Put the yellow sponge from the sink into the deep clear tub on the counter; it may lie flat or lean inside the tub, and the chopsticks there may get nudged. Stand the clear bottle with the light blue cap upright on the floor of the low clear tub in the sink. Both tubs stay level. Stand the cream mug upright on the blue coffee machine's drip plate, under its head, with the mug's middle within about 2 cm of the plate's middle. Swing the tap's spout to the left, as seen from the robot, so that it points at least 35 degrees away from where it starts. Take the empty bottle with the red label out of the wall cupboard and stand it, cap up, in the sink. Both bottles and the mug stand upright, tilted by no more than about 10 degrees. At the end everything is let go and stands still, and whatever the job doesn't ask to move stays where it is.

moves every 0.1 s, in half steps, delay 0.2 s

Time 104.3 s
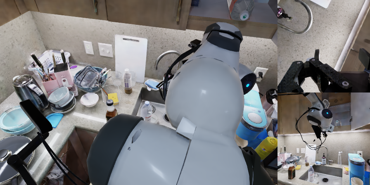C545 R560604422485527595460410519074e510554268

R605392488524528532500
R613388488526530534500
R635374490529534536500
R615396495522528528500
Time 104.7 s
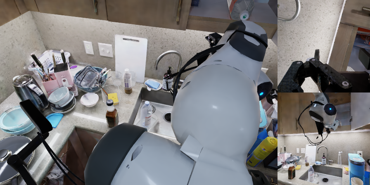C545 R572592417494516599476404514074e510555263

R623394497522530528500
R627398516520528526500
R640396533518528525500
R620420537513522517500
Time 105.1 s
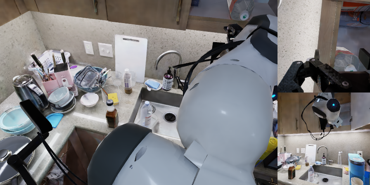C545 R586579413505505600491401506074e511555264

R599444544509516513500
R579464544505512508500
R567470539506510506500
R566468535506510506500
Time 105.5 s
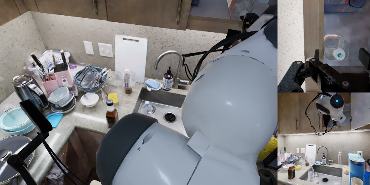C545 R595572415510502599497400502074e512554267

R564464531506510504500
R560464529506508504500
R554466524506508504500
R551470522506508504500
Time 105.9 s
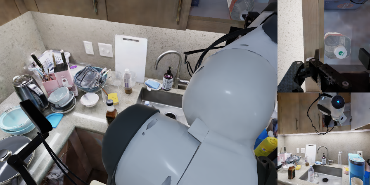C545 R597572417511502599498400503074e513554270

R547472520506508504500
R547472520506508504500
R547472520506508504500
R543472519506506502500
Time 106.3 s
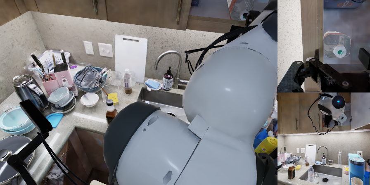C545 R598571417511502599498400502074e513554271

R531476518504504500500
R519478515
R507482509
R500486500
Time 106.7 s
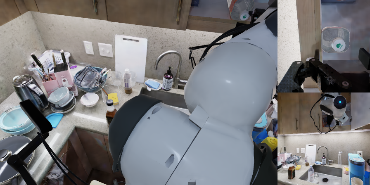C545 R603569420514501599500400501074e514554275

R496492494
R495496492
R493498491
R493500491
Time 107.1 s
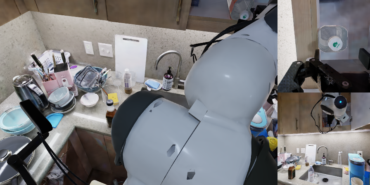C545 R604568421514500599500400500074e515554277

R492500493
R492500493
R492500493
R492500493
R492500493
R492502493
R494504496
R494504498
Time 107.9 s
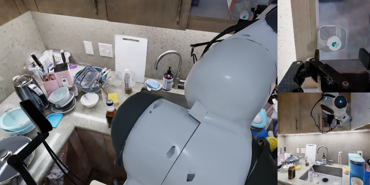C545 R604567420514500599500400500074e514554276

R496502500
hold
hold
hold
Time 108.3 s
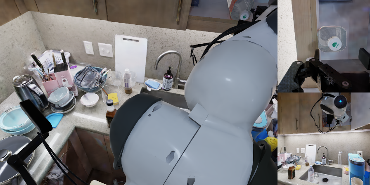C545 R604568419514500599500400500074e514554275

R499500510500500498476
R499500516500500498476
R501502516500500498477
R504502520500502498494
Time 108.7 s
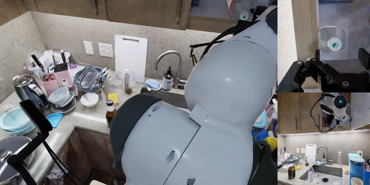C545 R603568420514500599500400500063e514554275

R508502525
R510502525
R512502529
R516504533
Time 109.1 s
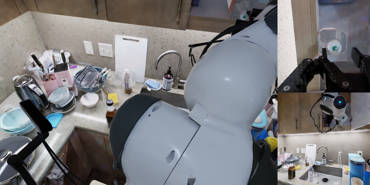C545 R602567421513499599500400499049e514554276

R520504534
R521504538
R523502540
R523502540
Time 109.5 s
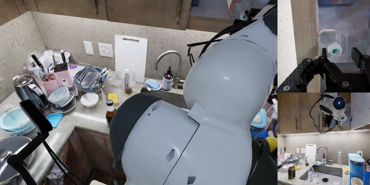C545 R601568422512499599500400499049e514554276

R523502540
R525502542
R525502538
R525502540
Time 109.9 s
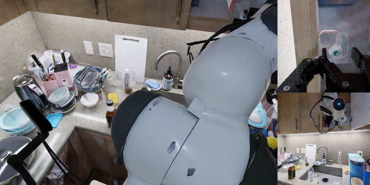C545 R601568424512499599500400499049e515555278

R525502542
R523502540
R523502540
R525502540
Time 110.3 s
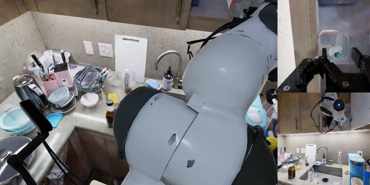C545 R601568427512499599500400499049e515555281

R525502538
R524502534
R522502530
R520502526
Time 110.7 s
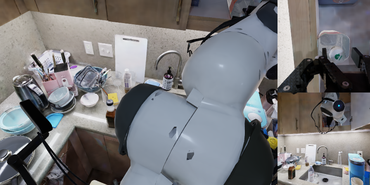C545 R602568429513499599500400499049e516555283

R520502524
R518502521
R517504515
R511502509
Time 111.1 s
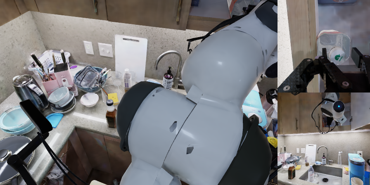C545 R603568431513499599500400499049e516555285

R506500502
R502498496
R499496492
R499498492
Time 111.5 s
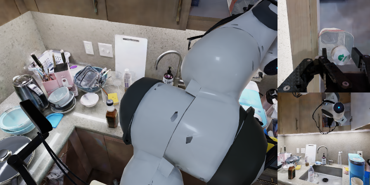C545 R605568433515500599499400500049e517556288

R497498492
R496498494
R494498494
R494498494
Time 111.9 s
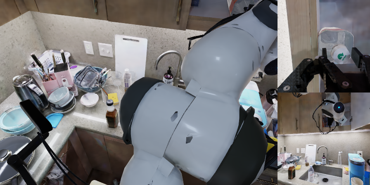C545 R605568433515500599499400500049e517556288

R494498494
R494498494
R494500496
R494502496
R494504498
R494504498
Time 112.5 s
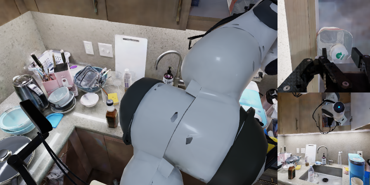C545 R605568433515499599499400500049e517556288

R496504498
hold
hold
hold
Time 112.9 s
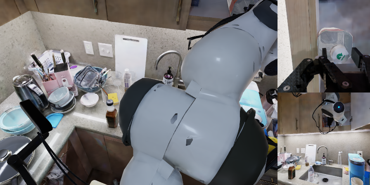C545 R605568432515500599500400500049e516556287

hold
hold
R500500500500498500460
R500500500500498500460
R500500500500500500460
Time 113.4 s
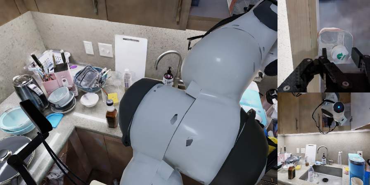C545 R604568432515500599500400500048e516556287

R500500502498500500469
R500500502498500500470
R500500502498500500470
hold
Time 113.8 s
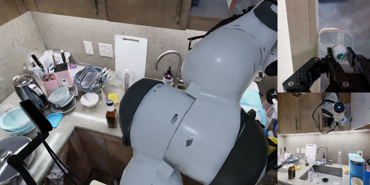C545 R604568432514499599500400499030e516556287

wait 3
R495470486494500502490
R490442471490500501490
R480432448490502503490
R471432430494502502490
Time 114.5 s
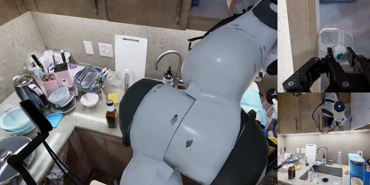C545 R604567432513502599500400502030e516555286

R464446417494502502490
R469472429
R466482425496500504490
R462486421494500504490
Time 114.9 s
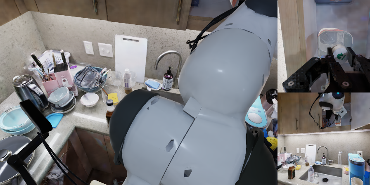C545 R601557423514507599501400507030e514554277

R460484415492500503490
R465486427494500504490
R464482423496500504490
R462484419494500504490
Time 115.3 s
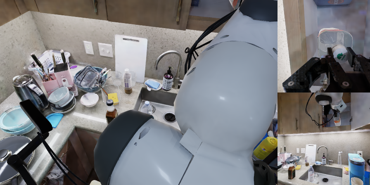C545 R597553413514510598502401510030e510554266

R460482413492500503490
R467486429494500504490
R464484425
R462486423494496504490
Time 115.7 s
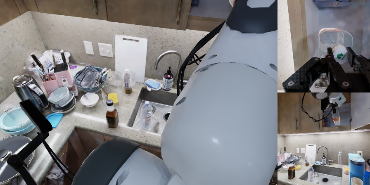C545 R592548401515514598503401514030e505556255

R458486415492496503490
R465488429494498504490
R464486425494498504490
R462488423492498503490
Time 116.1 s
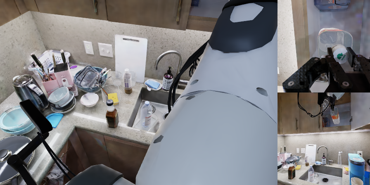C545 R587544390515518597504402517030e498559248

R460486417490498505490
R467490431494498506490
R465510429485498507490
R461534429477498508490
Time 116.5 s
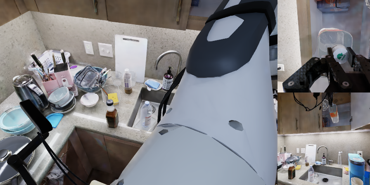C545 R583542381514521597504402521030e492561242

R465542437473500510490
R473562458471500510490
R481578483469500512490
R490590499469500512490
